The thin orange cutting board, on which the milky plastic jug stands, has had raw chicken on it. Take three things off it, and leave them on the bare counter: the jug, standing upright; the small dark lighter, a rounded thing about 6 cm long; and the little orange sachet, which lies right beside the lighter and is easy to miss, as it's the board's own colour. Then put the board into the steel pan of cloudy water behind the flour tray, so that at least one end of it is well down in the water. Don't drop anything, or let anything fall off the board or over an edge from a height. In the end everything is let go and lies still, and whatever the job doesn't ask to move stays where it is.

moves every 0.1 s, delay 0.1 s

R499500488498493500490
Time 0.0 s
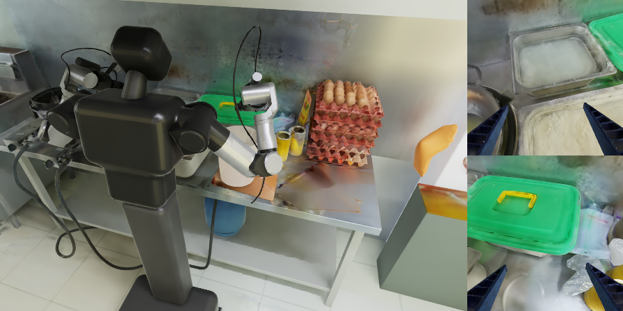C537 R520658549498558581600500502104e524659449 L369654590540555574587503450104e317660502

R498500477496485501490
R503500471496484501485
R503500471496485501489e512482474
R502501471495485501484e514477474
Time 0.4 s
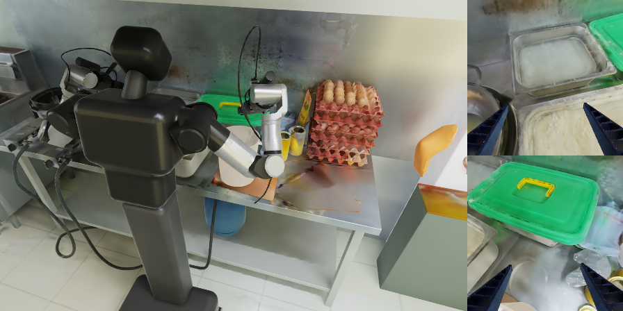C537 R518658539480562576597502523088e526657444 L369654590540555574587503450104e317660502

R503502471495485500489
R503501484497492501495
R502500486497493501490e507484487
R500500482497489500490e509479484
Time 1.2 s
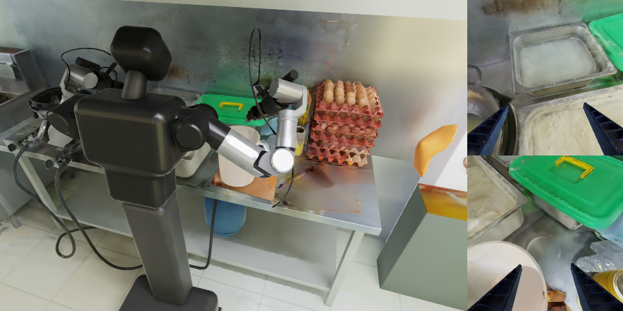C537 R518658525458567561586507551063e532645434 L369654590540555574587503450104e317660502

R502502490498496500494
R501501492498496500500
R501500494499497500500
R500499495499497500500e503486492
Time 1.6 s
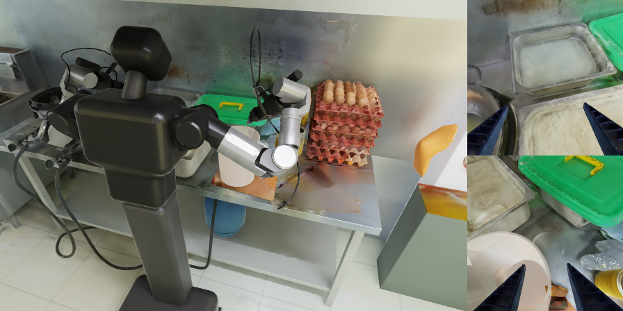C537 R518659521454568557582508557056e533641431 L369654590540555574587503450104e317660502

R500499495499496500500e504483491
R501502494498497500500
R500502495
R500501498
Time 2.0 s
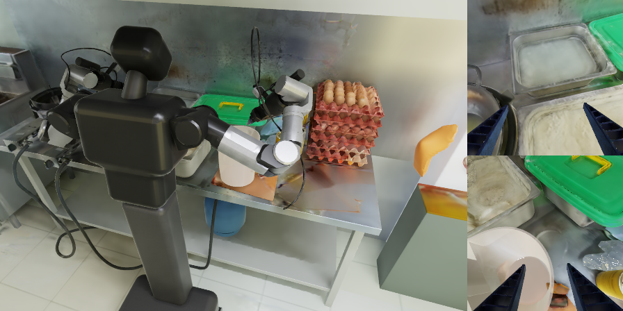C537 R518658519452569554579509560056e534637429 L369654590540555574587503450104e317660502

Re501495497
Re501495497
hold
hold
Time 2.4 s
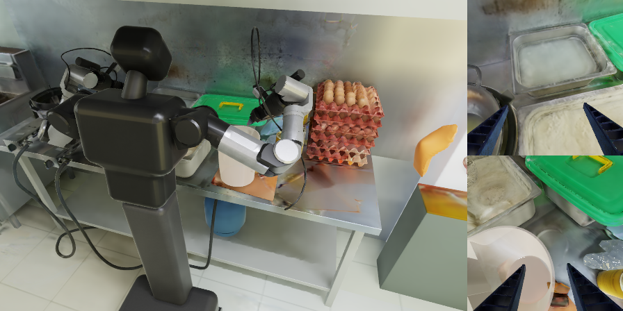C537 R518658519452569554579509560056e534636428 L369654590540555574587503450104e317660502

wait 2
R500513501500499500494
R499526502500499500494
R498531502499500500493
R497528502500500500495
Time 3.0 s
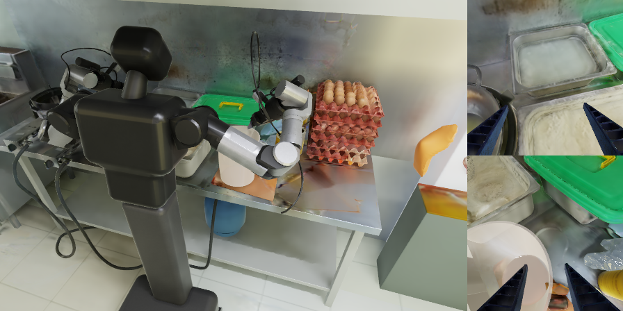C537 R518665520452569553579508561049e533638427 L369654590540555574587503450104e317660502

R497521501
R498516500
R499507500500500500460
R499503499500500500460
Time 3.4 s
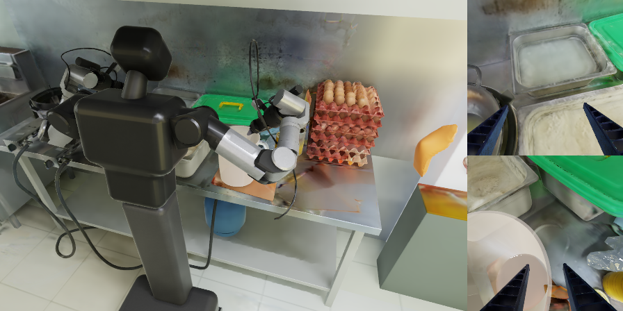C537 R517673520451569554579508561039e531642426 L369654590540555574587503450104e317660502

R500500500500500500469
R500500500500500500489
R500500500500500500492
R500500500500500500492
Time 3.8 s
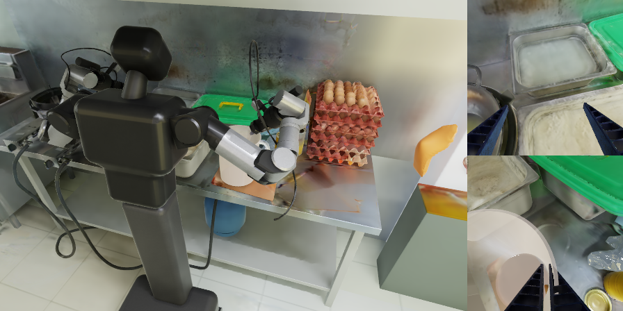C537 R517673520451569554579509561009e531642426 L369654590540555574587503450104e317660502

R500500500500500500492
R499486499
R498472498
R497464499
R497464499
R499478500
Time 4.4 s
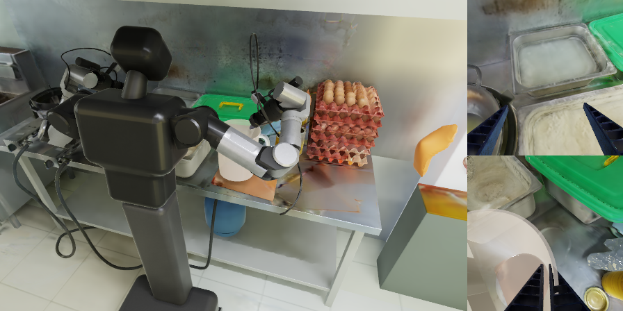C537 R516663519451569553579509561009e533638427 L369654590540555574587503450104e317660502

R500492501
hold
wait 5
R514499495500505500492
R528499490500511500492
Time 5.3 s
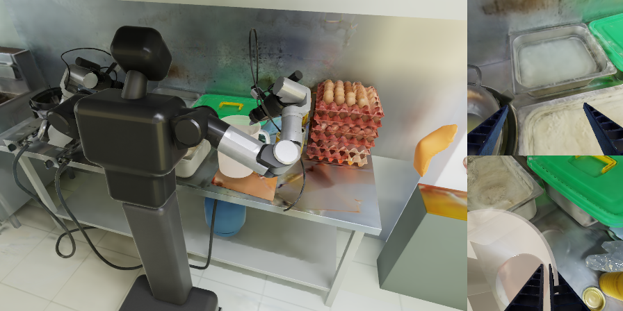C537 R517659519452569554580508560009e534636427 L369654590540555574587503450104e317660502

R536500487500513500492
R522500491500508500492
R522500491500508500492e497494487
R529500489500511501492e496493484
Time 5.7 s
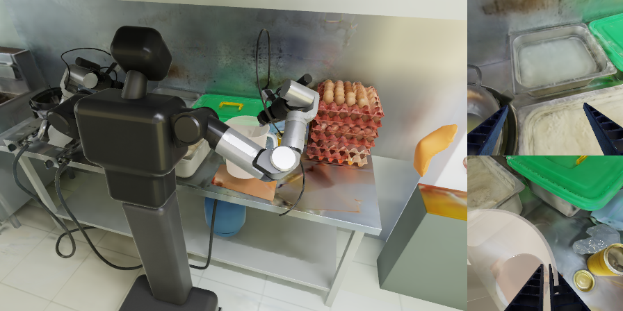C537 R527659515460569560587508548009e532637422 L369654590540555574587503450104e317660502

R536500487500513500492
R523500492500508500492
R522500491500508500492
R530500488500511500492
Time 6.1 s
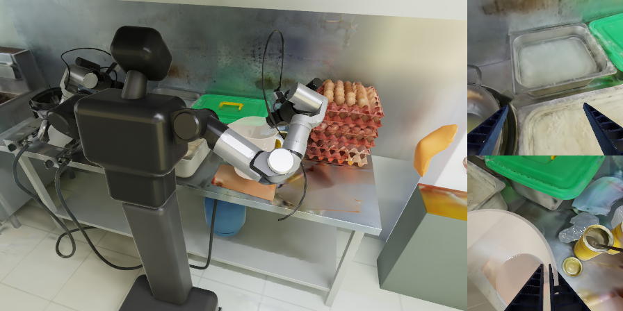C537 R538659511469569565593508536009e530636418 L369654590540555574587503450104e317660502

R536500486500513501492
R522500491500508501492
R522500491500508500492e498493492
R529500489499511500492e497493491
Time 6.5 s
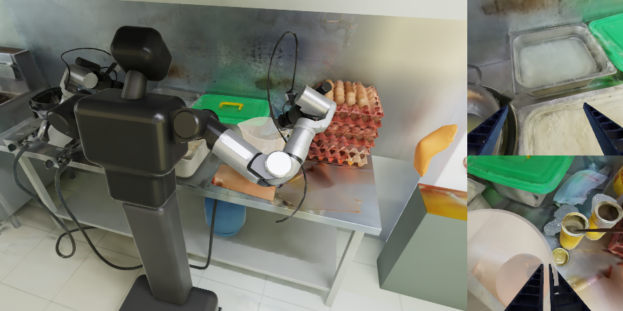C537 R549659506478569569597509522009e529636415 L369654590540555574587503450104e317660502

R536500486499513500492
R522500491500508500492
R522500491500508500492
R530500489500511500492
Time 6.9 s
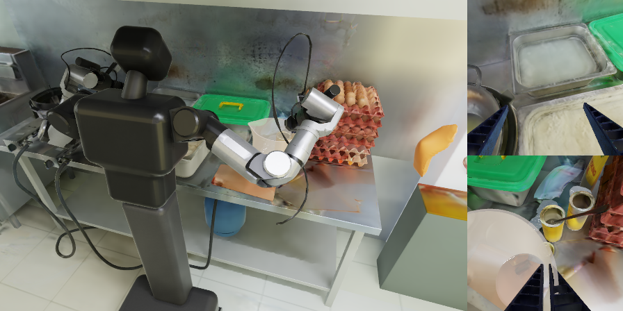C537 R560659502488569571599509508009e528635412 L369654590540555574587503450104e317660502

R536499487500513500492
R522499492500508500492
R522499491500508500492
R530499488500511500492
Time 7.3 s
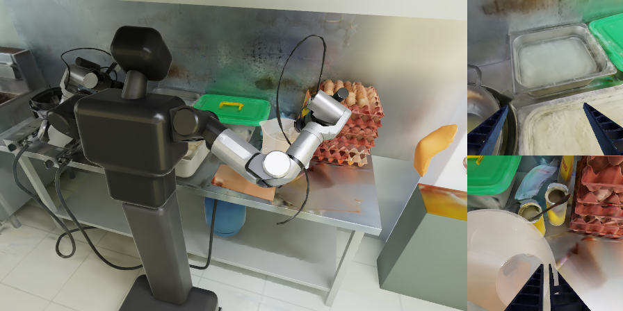C537 R571659498498569572599509494009e528634412 L369654590540555574587503450104e317660502

R536499486500513500492
R522499492500508500492
R522499492500508500492
R530500489500511500492
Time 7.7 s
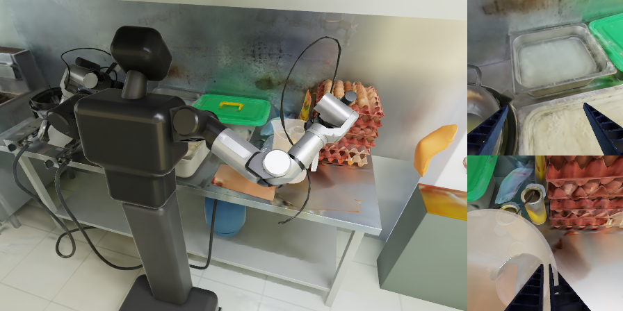C537 R582659494508569572598510480009e528632412 L369654590540555574587503450104e317660502

R536500486500513500492
R521500491500508500492
R521503492500507500492
R529506490500510500492
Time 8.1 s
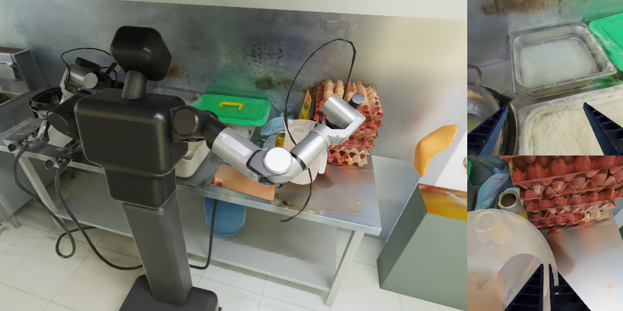C537 R593660489518569570594510466009e529631412 L369654590540555574587503450104e317660502

R530507489500511500492
R528510490500510500492
R530515490500510500492
R526514491500508500492
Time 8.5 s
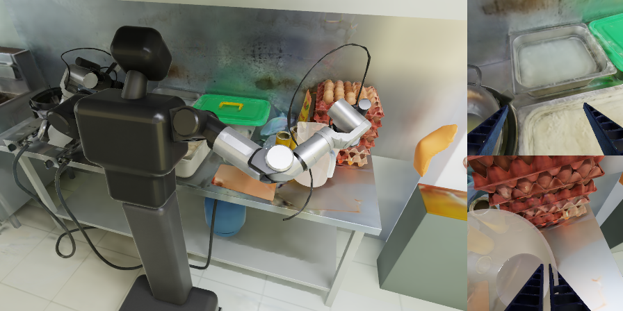C537 R605663485528569567588510453009e530630414 L369654590540555574587503450104e317660502

R522515493500507500492
R521517494500507500492
R513517496499504500492
R505513499
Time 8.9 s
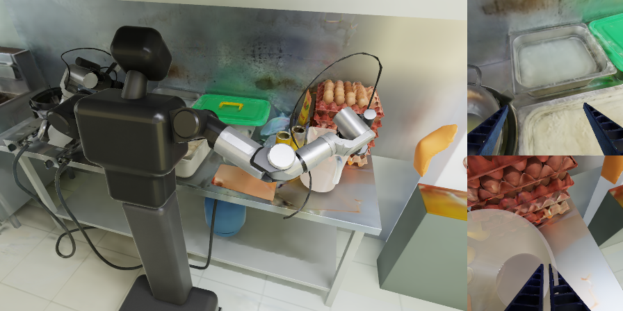C537 R614670481535569563582510444009e531631416 L369654590540555574587503450104e317660502

R501509501
R500506500
R500502500500500500528
R500501500500500500528e500505502
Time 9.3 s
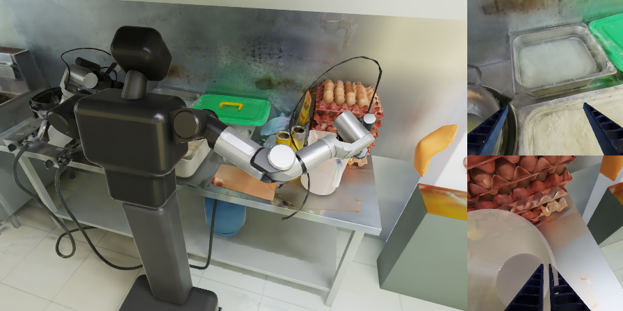C537 R615673481535569563582510443012e531633417 L369654590540555574587503450104e317660502

R500501500500500500521
hold
hold
hold
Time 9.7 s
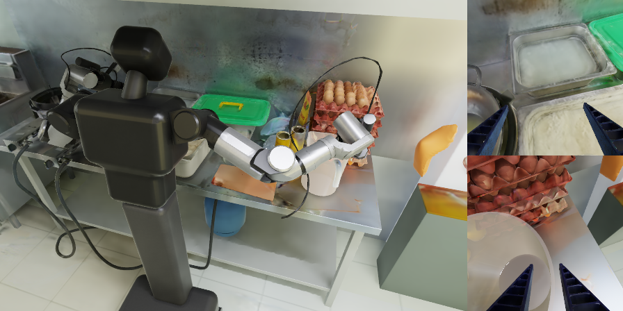C537 R615673481535569563582510443036e531633417 L369654590540555574587503450104e317660502

hold
R500486500
R500470501
R502460501
R501463499
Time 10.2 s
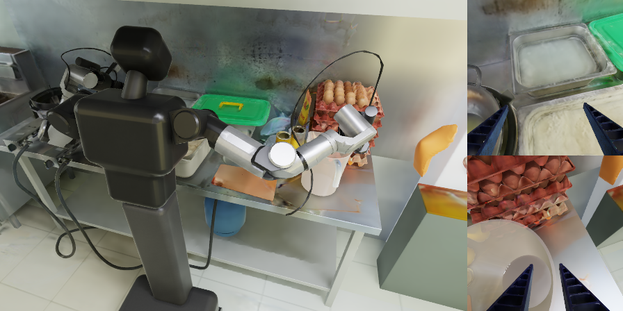C537 R615666482535569563582510444036e532630418 L369654590540555574587503450104e317660502

R501479498
R501493499
R500501498
hold
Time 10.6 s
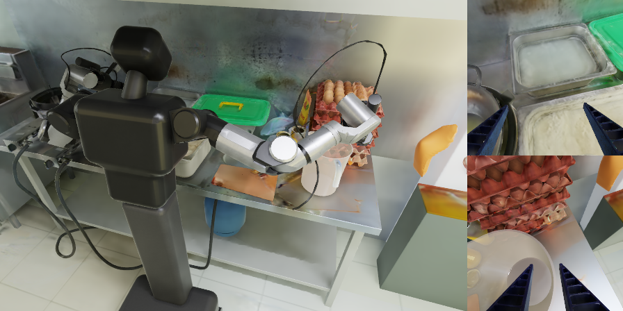C537 R615658482535569563582509444036e533626418 L369654590540555574587503450104e317660502

hold
R485500503498500500500
R471500507496500501500
R464499510495499500500
R479498506
R479499506497499500500
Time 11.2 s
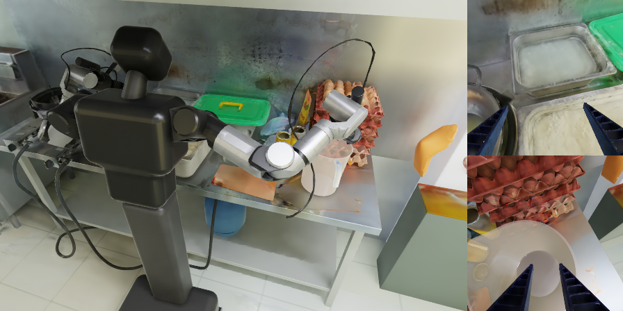C537 R605658484535572560582508443036e530628413 L369654590540555574587503450104e317660502

R472500508496501501500
R465499510495500500500
R479499506
R479499506497499500500
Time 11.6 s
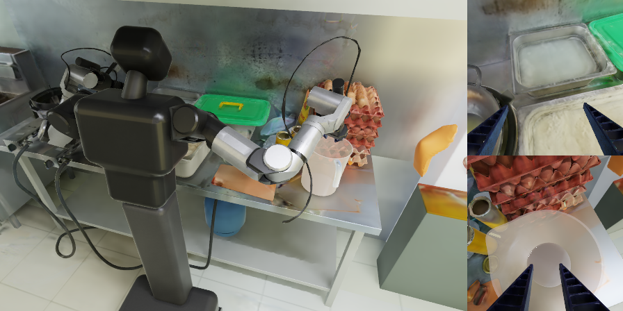C537 R594658487534576555581506442036e528628410 L369654590540555574587503450104e317660502

R471500507497501501500
R465499510496500500500
R479499506497499500500
R479499506497499500500
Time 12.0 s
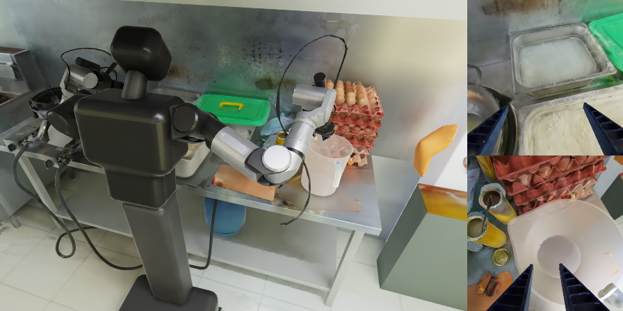C537 R583658490534579552581504441036e528628409 L369654590540555574587503450104e317660502

R471499508496500501500
R465499511495499500500
R466504510495500500500
R466509509495501501500
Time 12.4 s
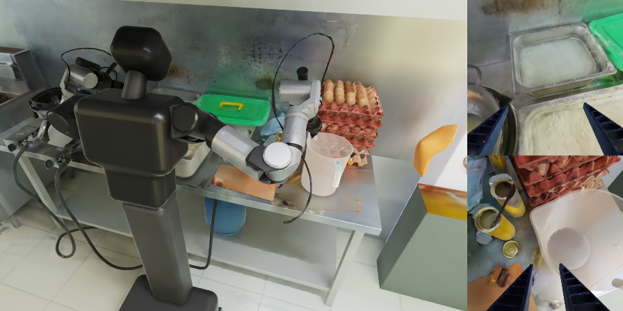C537 R571658493533582547580502440036e528626410 L369654590540555574587503450104e317660502

R468510508495501502500
R471515507495501502500
R471521507495502502500
R472523507496502502500
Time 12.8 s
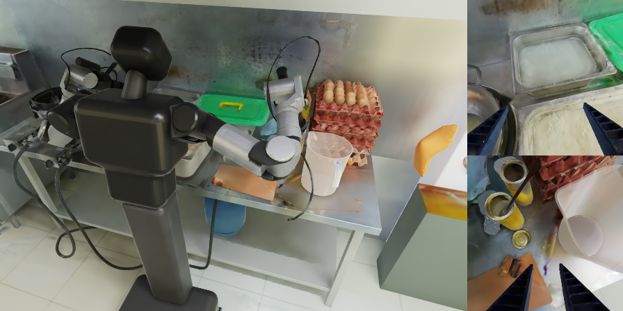C537 R559663497532586540578501437036e530623412 L369654590540555574587503450104e317660502

R473524507496502503500
R474525506496503503500e505488508
R475526506496503502500e506487510
R477529504497504501500
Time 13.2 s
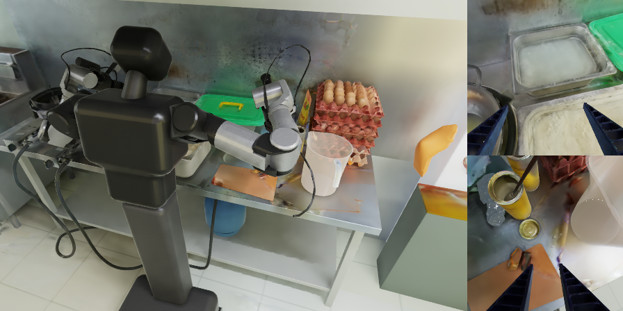C537 R548673499530589534574501433036e532620415 L369654590540555574587503450104e317660502

R478530504498506501500
R478530504499506501500
R480531504499506500500
R482533503499507500500
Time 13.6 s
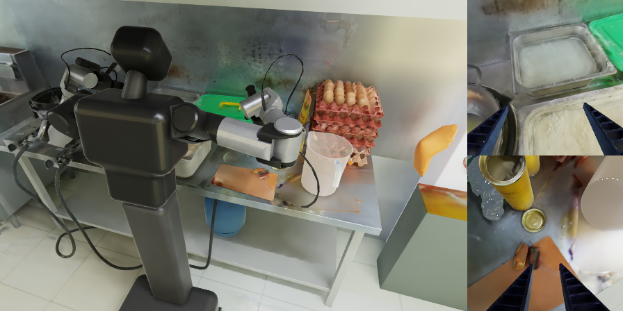C537 R540685501533590530567500425036e535615421 L369654590540555574587503450104e317660502

R484531502500506500500
R489520500500504500500
R490516499499503500500
R492516502500504499500
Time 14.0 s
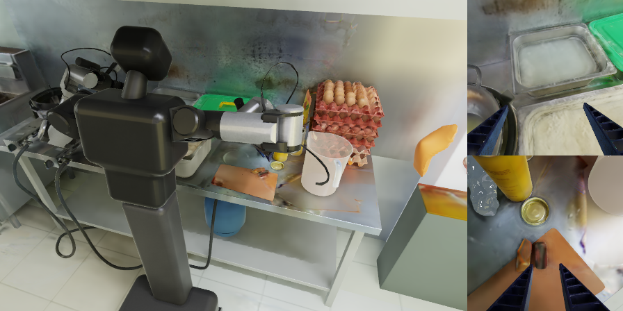C537 R535695502535590527560501420036e537609430 L369654590540555574587503450104e317660502

R493516500499503499500e504509515
R494512500500502499500e504530502
R493510502501502501500
R494508502500502501500
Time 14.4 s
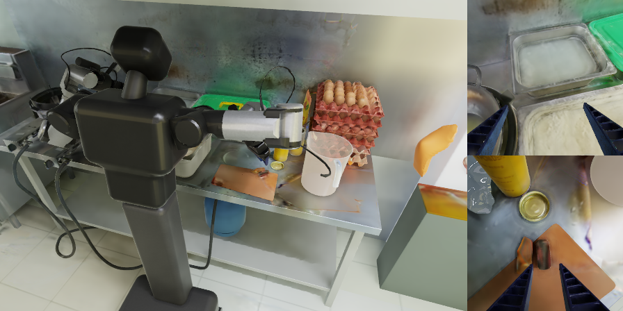C537 R533701503538589525556500417036e539611435 L369654590540555574587503450104e317660502

R497506502
R497505502500501500500
R498505501501502499500
R497506501
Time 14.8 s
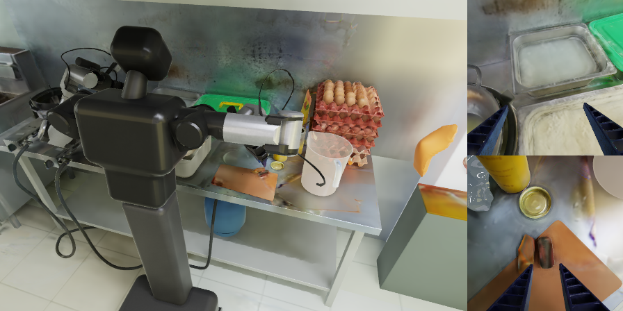C537 R531703503538589524554500416036e539618436 L369654590540555574587503450104e317660502

R496506500
R497503501500501500500
R498501500
hold
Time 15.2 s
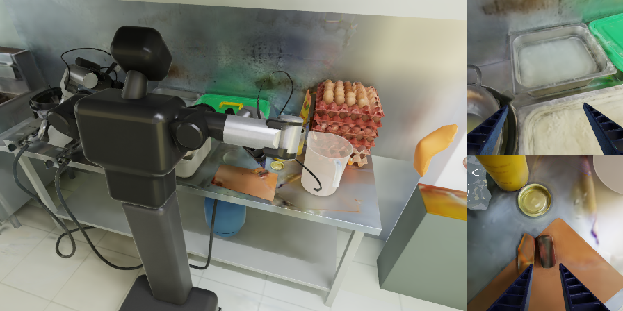C537 R530705503539589524552500415036e539622436 L369654590540555574587503450104e317660502

hold
hold
R502512500501496499500
R504525499502492497500
R504529496500492498500
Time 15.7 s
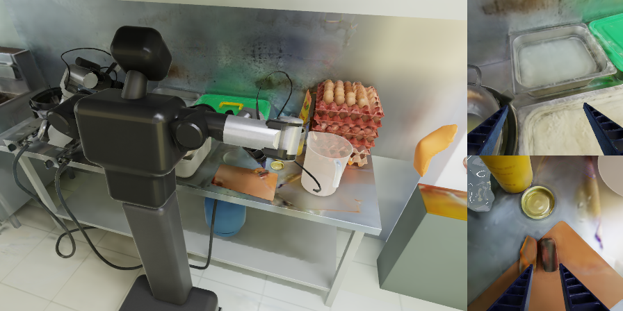C537 R531708504540587528556501417036e538623435 L369654590540555574587503450104e317660502

R504526497500494499500
R506518501
R505515500
R504508502
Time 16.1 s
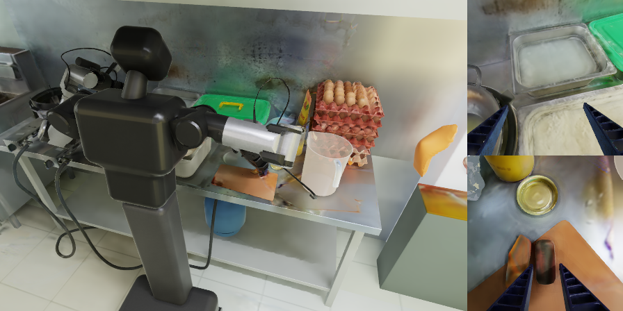C537 R533717504539587531561500421036e537627433 L369654590540555574587503450104e317660502

R502504502
R501502502500500500476
R500501501500500500476
R500500501500500500486
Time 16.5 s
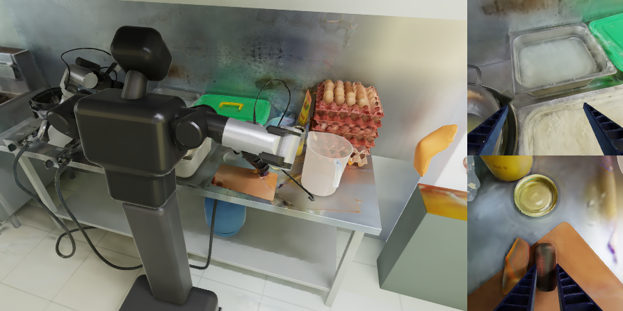C537 R534719504539587530561500421026e537629433 L369654590540555574587503450104e317660502

R500500500500500500488
R500500500500499500488
R500500500500499500488
R500489500
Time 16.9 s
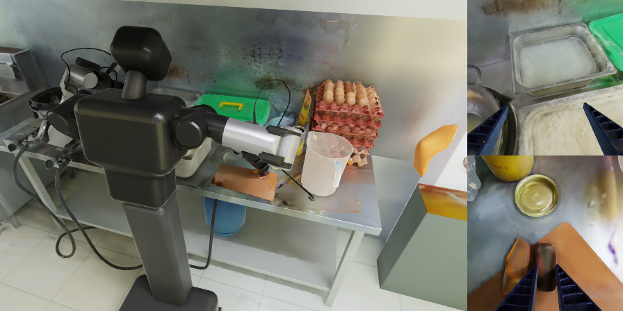C537 R534719504539587531561500421025e537628433 L369654590540555574587503450104e317660502

R500478500
R501471502
R501471501
R500482502e501487499
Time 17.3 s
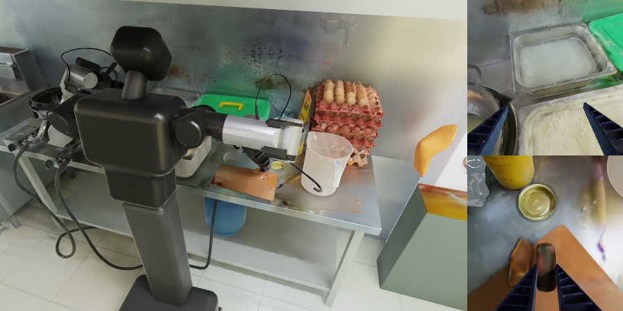C537 R534710504539587530561500421025e538621433 L369654590540555574587503450104e317660502

R500493502e500501498
hold
hold
hold
